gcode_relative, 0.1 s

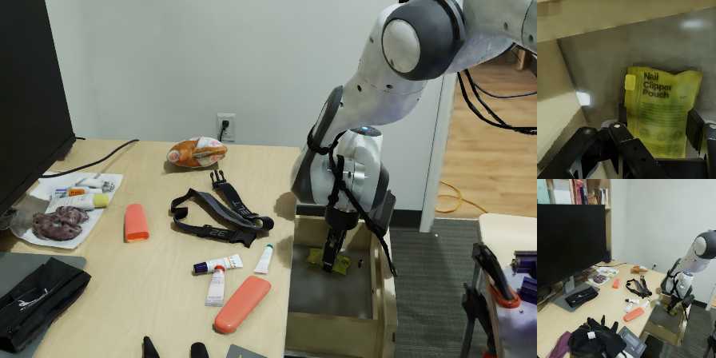R 394 -466 -196, 13 -1 -99, 13 99 0, 53. Camera 315 563 631, 18 -84 -51, -98 -21 0

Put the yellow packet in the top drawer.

G91 G1 X0.0 Y0.0 Z0.0 A0.0 B0.0 C0.0 S17.9
